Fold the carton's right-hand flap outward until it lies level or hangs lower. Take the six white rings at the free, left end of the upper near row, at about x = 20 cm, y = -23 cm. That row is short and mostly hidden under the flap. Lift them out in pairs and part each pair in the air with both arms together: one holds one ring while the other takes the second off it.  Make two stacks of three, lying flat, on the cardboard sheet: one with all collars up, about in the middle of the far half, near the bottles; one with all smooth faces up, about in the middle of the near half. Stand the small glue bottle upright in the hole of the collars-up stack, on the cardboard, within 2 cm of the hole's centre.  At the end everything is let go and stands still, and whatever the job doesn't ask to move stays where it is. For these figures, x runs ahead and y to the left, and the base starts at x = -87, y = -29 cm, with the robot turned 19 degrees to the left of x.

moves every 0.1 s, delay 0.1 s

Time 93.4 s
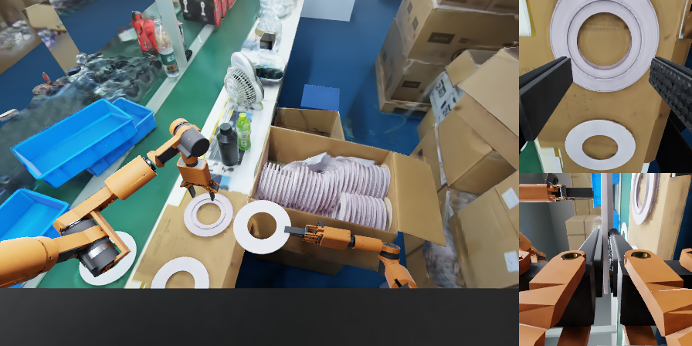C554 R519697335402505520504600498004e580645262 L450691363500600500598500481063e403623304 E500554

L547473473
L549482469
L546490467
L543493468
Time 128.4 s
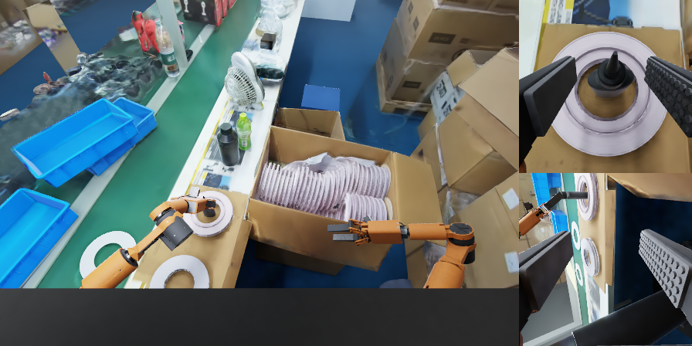C554 R554690329414547518546588491057e580647253 L447701366510582557599500484057e394649258 E500554

L496460472
L496468476
L497478483
L499489491
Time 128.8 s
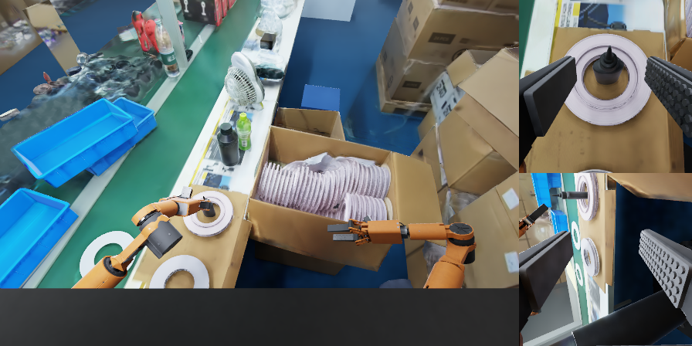C554 R554690329414547518546588491057e580647253 L445687356510582557599499484057e392649254 E500554

L500498498
hold
hold
hold
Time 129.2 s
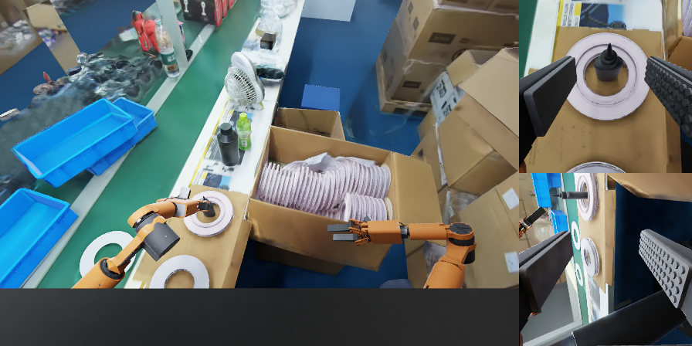C554 R554690329414547518546588491057e580647253 L445685355510582557599499484057e392650254 E500554

hold
hold
hold
hold
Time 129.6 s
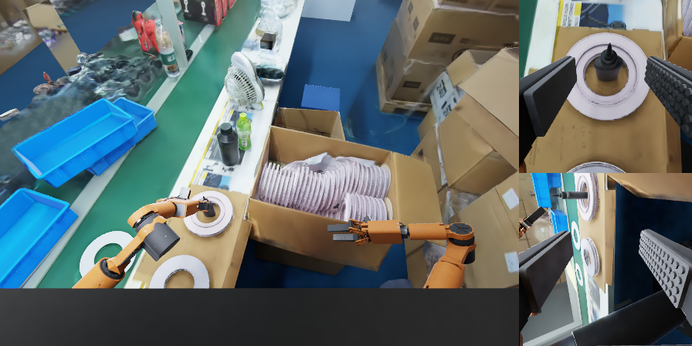C554 R554690329414547518546588491057e580647253 L445685355510582557599499484057e392650254 E500554

hold
hold
hold
hold
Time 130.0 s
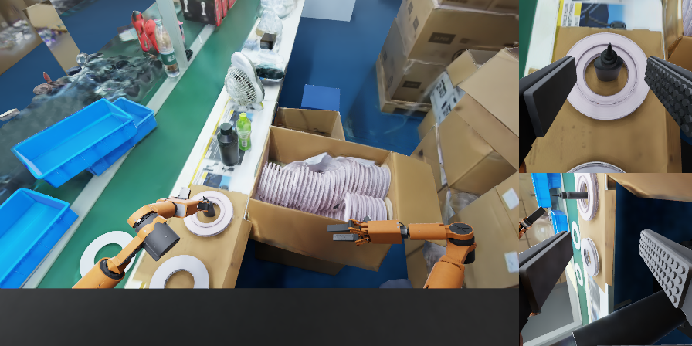C554 R554690329414547518546588491057e580647253 L445685355510582557599500484057e392650254 E500554

hold
hold
hold
hold
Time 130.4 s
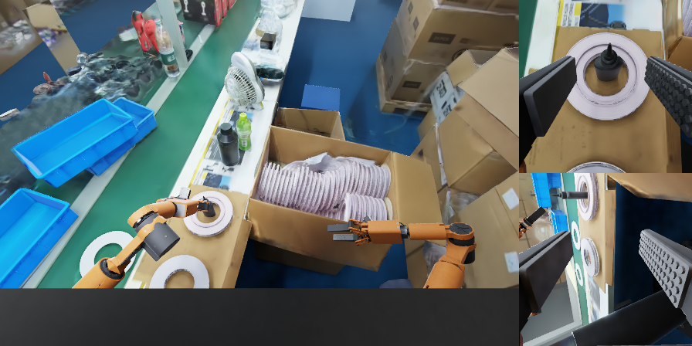C554 R554690329414547518546588491057e580647253 L445685355510582557599500484057e392650254 E500554

done
